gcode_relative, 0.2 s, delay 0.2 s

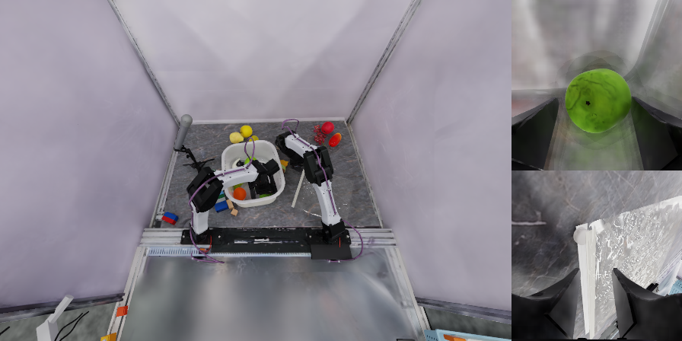R 361 -225 35, -2 -64 -77, -27 -74 62, 37. L 196 -4 44, 6 -9 -99, 20 -97 10, 80. Camera -165 11 957, 49 3 -87, 1 -100 -3

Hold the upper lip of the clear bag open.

T1 G91 G1 X-1.3 Y-2.5 Z-3.2 A0.0 B0.0 C0.0 S35.4
T2 G91 G1 X0.3 Y-0.4 Z0.4 A0.0 B0.0 C0.0 S80.0
